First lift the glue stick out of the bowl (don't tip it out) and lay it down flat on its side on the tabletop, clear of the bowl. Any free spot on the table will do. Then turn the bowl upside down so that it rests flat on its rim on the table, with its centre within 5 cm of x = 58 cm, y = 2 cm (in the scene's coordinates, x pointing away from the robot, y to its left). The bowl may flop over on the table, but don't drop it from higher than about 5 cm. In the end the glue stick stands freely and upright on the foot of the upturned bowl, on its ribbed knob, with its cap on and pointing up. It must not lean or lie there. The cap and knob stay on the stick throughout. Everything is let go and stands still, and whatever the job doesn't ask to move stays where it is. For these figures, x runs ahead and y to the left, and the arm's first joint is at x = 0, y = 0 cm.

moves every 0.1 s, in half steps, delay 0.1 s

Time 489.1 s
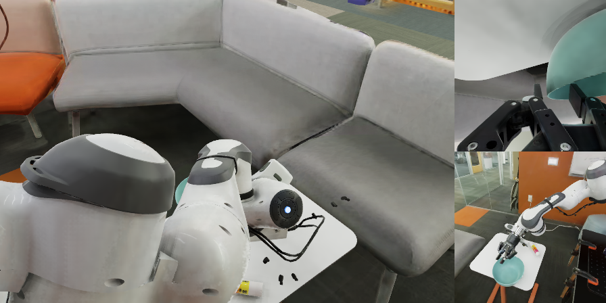C539 R511673428477560576403488480037e476569297

R505522511500506497500
R507518510502506496500e503508515
R504516509503506498500e502506513
R505514506
R505514504
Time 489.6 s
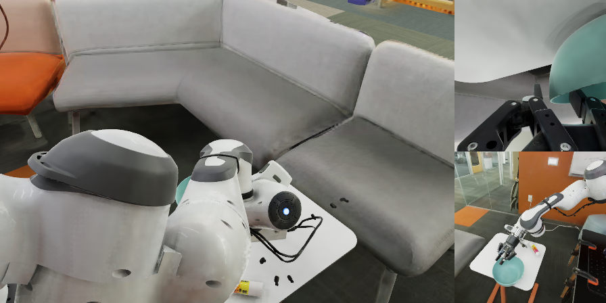C539 R511674429477559577403488481037e477569299

R505512504
R502510503
R501506504
R500504503
hold
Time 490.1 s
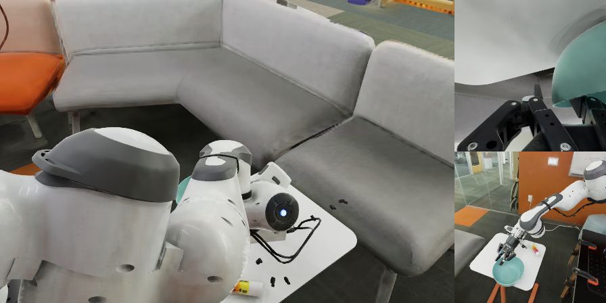C539 R512676429479560577402489482037e477569300

hold
hold
R501500502500500500462
R501500502500500500462
R501500502500500500466
